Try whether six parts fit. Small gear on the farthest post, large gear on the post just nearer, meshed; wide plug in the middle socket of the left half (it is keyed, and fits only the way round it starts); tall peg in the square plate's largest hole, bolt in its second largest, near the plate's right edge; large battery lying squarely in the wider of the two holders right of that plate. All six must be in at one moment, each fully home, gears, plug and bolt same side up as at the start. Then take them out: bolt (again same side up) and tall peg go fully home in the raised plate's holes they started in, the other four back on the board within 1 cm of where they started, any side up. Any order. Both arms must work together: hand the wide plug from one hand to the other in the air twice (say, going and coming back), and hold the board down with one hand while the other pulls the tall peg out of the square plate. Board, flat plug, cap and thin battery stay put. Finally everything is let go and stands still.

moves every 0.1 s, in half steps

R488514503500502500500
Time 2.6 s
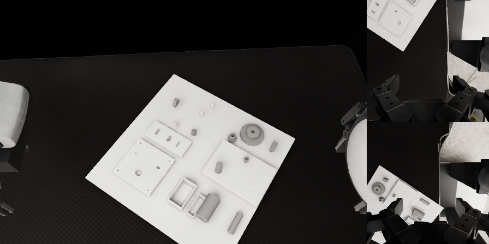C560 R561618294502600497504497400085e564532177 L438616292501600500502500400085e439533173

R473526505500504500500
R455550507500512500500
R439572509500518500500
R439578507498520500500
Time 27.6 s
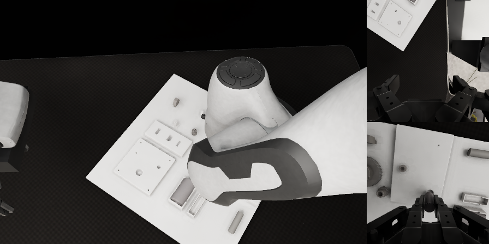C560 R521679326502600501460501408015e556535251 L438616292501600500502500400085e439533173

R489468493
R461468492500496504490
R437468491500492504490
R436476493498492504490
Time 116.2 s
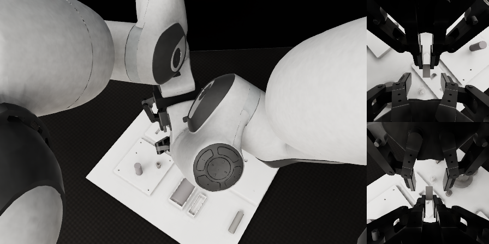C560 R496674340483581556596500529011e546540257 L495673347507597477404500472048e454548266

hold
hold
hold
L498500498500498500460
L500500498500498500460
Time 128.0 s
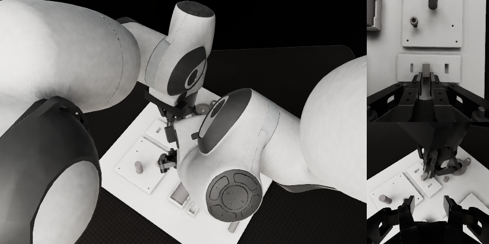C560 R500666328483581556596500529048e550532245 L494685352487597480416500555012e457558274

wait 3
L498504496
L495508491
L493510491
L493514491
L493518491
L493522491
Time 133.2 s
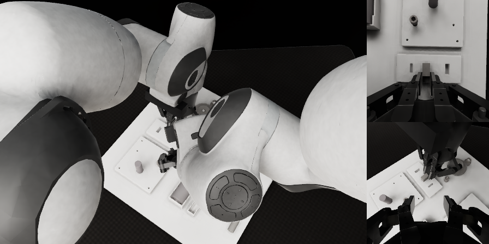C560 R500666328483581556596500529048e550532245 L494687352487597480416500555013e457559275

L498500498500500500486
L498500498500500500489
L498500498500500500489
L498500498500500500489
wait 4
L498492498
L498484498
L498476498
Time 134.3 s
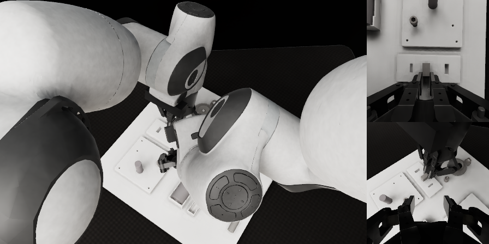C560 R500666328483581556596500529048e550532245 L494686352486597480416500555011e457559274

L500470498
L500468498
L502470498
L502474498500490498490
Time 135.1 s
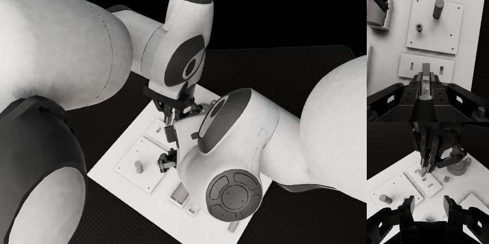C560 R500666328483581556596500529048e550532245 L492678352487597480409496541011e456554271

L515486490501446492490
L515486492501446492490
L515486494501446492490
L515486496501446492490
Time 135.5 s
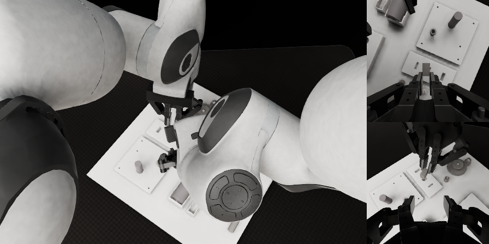C560 R500666328483581556596500529048e550532245 L493676350493597478401496517011e455553270

L515486496501444492490
L514486498501444492490
L514486498501444490490
L514488498501450490490
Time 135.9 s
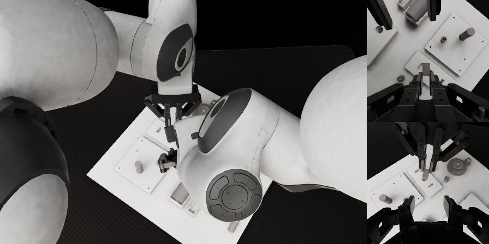C560 R500666328483581556596500529048e550532245 L493674349499597476401497490011e454551269

L515490496501454492490
L514494500501468492490
L514498502501480492490
L513500506503488492490
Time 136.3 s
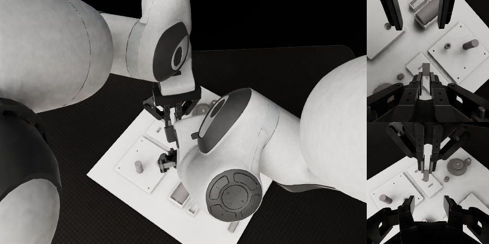C560 R500666328483581556596500529048e550532245 L493673348502597476403496477011e454549267

L513502508503490492490
L515502508503492492490
L515500508503492492490
L511500507503496492490
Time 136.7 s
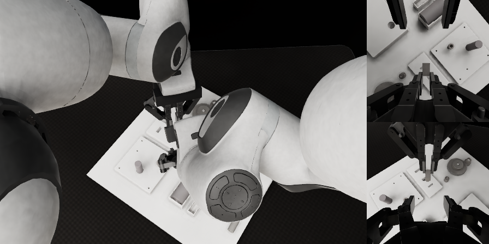C560 R500666328483581556596500529048e550532245 L494673348505597477404498473011e454549267

L508500505
L506500501
L504500498
hold
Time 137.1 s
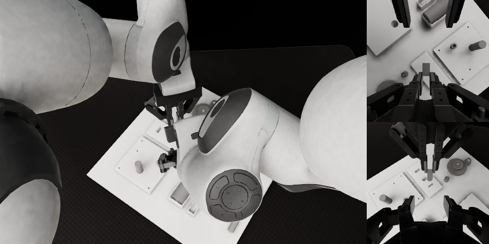C560 R500666328483581556596500529048e550532245 L495673349507597477404500472011e454549267

hold
hold
hold
hold
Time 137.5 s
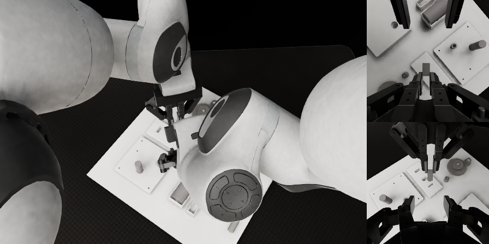C560 R500666328483581556596500529048e550532245 L495673348507597477404500473011e454549267

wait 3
R498508514
R495514526500502500500
R492522539
R491528545500504500500
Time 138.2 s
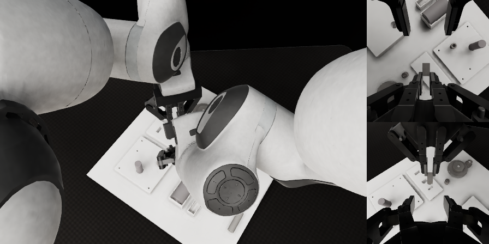C560 R499667331483581557596500528048e549534247 L495673348507597477404500474011e454549267

R492526537
R494524536
R494520532
R497516530
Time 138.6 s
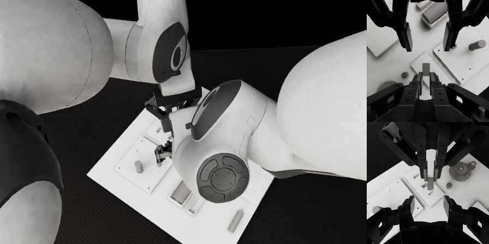C560 R497671335484581556596500528048e547537252 L495673348507597477404500474011e454549267

R497512528
R500506520
R498506518
R498506518
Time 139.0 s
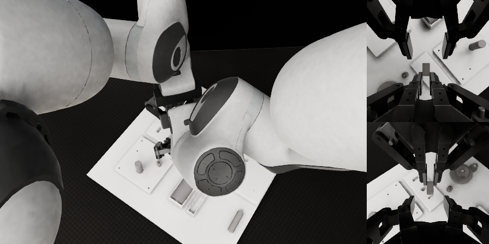C560 R497673338484581556596500528048e547539255 L495673348507597477404500474011e454549267

R498506520
R498506522
R500506516
R501502512
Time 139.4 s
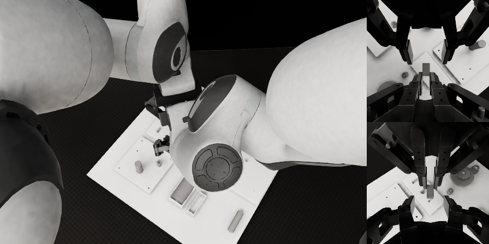C560 R496674340484581556596500528048e546540257 L495673348507597477404500474011e454549267

R501500508
R501498506
R502496504
R502496504
R502496504
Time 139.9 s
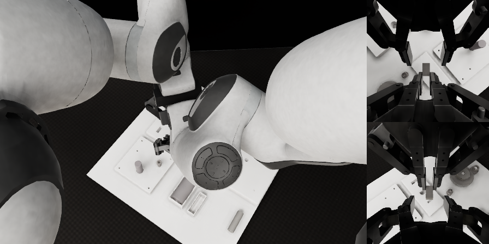C560 R496674340484581556596500527048e546540257 L495673348507597477404500474011e454549267

hold
hold
hold
hold
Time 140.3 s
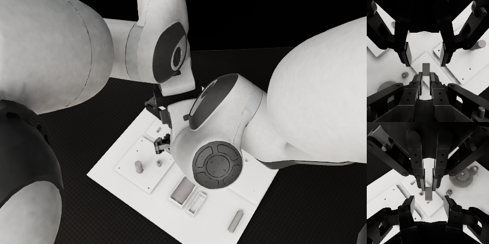C560 R497674341484581556596500527048e546540257 L495673348507597477404500474011e454549267

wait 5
R502500498
R500500496
hold
hold
R502500496
R502500496
R502500496
R502500496
hold
hold
hold
hold
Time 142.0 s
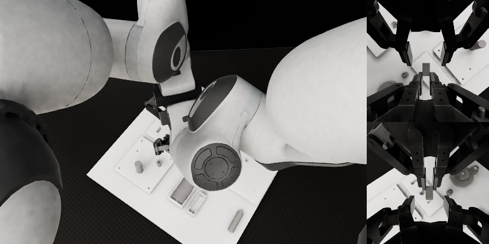C560 R496674340484581557596500527048e547540257 L495673348507597477404501473011e454549267

hold
hold
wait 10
R500500500502500500460
R500500500502500500460
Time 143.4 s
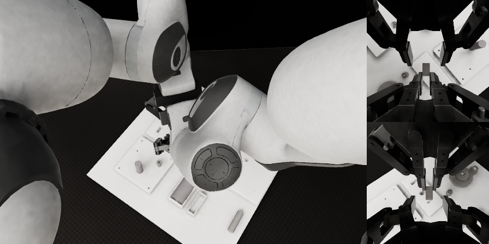C560 R496674340484581557596500527038e547540257 L495673348507597477404501473011e454549267

R500500500500500500460
R500500500500500500470
R500500502500500500485
R500500500500500500489
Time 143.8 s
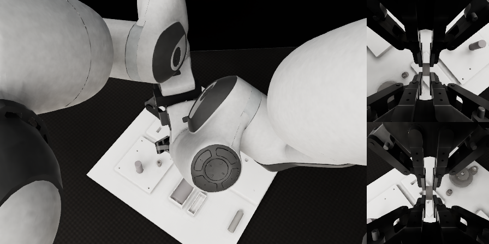C560 R497674340484581557596500527011e547540257 L495673348507597477404501473011e454549267

R500500500500500500489
R500500500500500500489
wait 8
L500500502500500502525
L500500502500500502525
L500500502500500502525
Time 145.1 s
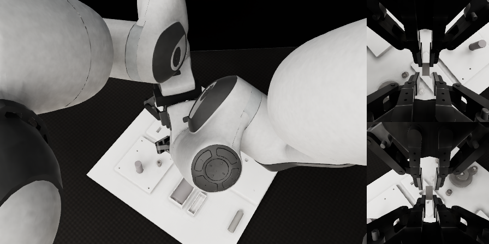C560 R497674340485581557596499527011e547540257 L495673349507597477404501473028e454549267

L500500500500500502514
hold
hold
hold
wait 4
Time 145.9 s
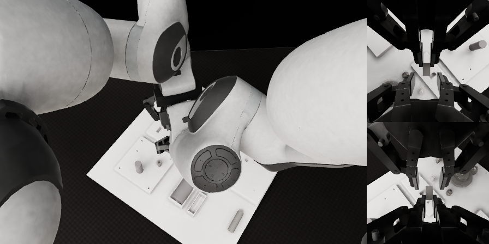C560 R497674340485581557596499527011e547540257 L495673348507597477404500473036e454549267

hold
L498488504
L495474508
L487464509498500500500
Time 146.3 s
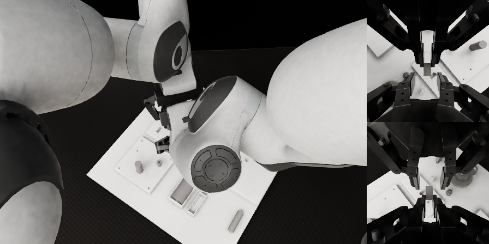C560 R497674340485581557596499527011e547540257 L496672349507597477404500473036e454549267

L477458506
R518500500498506500490 L451468492499492492500
R536502498498510500490 L426482478498486486500
R536502498498510500490 L429490472496486483500
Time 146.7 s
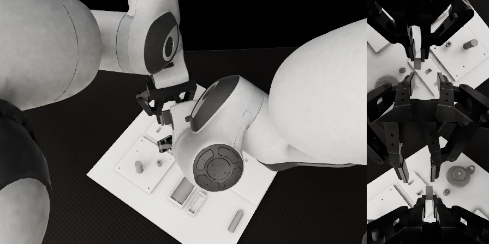C560 R499674341486581557597499525011e547540257 L490670349509597476405501469036e452548266

R553504494496520502490 L424502459496486479500
R565504491494526501490 L425508453497484475500
R574504490492532501490 L429510452499484474500
R584506489494536499490 L425514449499482474500
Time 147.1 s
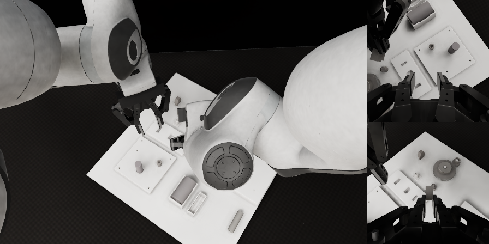C560 R507675341491582556599502512011e548539256 L479673345519594473408507460036e445545265

R588506490494536497490 L423516451499482474500
R586506489496534496490 L427514454499482474500
R588508490497534494490 L427518454499482474482
R590508490497534494490 L426520456499480474482
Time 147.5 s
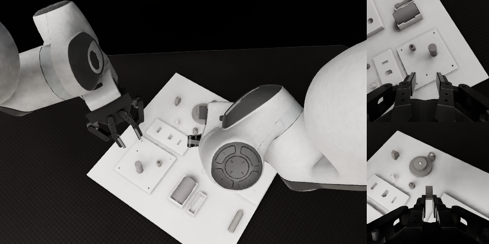C560 R518676340502583556600502494011e550537254 L467677339531590471414514451027e439544264

R585508491497532494490 L430520458499482474484
R594510490499536494490 L432524460499482476485
R602512491499538494490 L434530462498484478486
R588510490498534496490 L451526470500488480488
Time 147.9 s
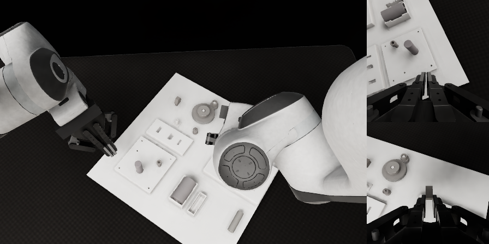C560 R531678340513583554597501477011e552536253 L456681333542586471420520443004e433545264

R590512488500536498490 L468530478502492484500
R590514488502540498490 L483532486503496488500
R580512489502536498490 L495528493505498492500
R572514490502532496490 L500520498505498492490
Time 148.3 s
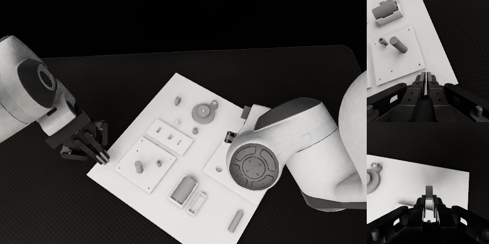C560 R542680339522582553592501461011e554536254 L452685330545584470422521441004e430546265

R563514491502526498490 L500512502507498493496
R557516490500522498490 L499506506509498493496
R551516492500518498490 L499504508509498495500
R545518493500516498490 L499504506509498495500
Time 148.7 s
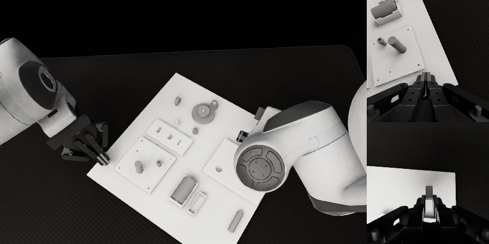C560 R550681339527581552587502451011e555536254 L452686330545584471422521441001e430546266

R533516494498512498490 L499504506509498495500
R523520494498506498490 L498504502507500495499
R519524494 L496504498
R519530496 L496502498
